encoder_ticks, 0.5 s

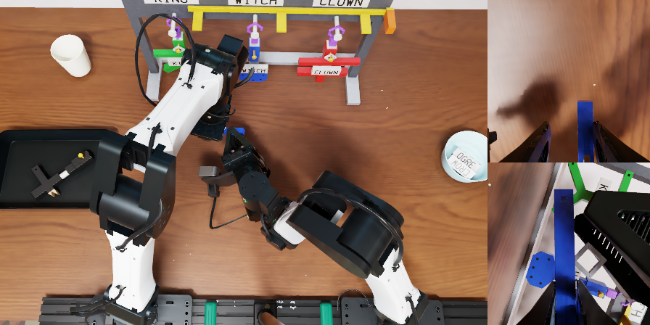R joints 54 124 42 74 34 -105, 365 69 86, 94 32 -13, 1 35 94, 13. L joints -23 120 98 -71 -6 -100, 373 123 89, 1 13 -99, 98 -21 -2, 31. Camera 10 43 892, 34 1 -94, 1 -100 0
2662,3459,2528,2885,2431,858,13,1792,3414,3164,1238,1976,910,31

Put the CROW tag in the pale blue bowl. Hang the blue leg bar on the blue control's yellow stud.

2540,3418,2518,2908,2243,933,0,1793,3205,2992,1380,1919,973,31
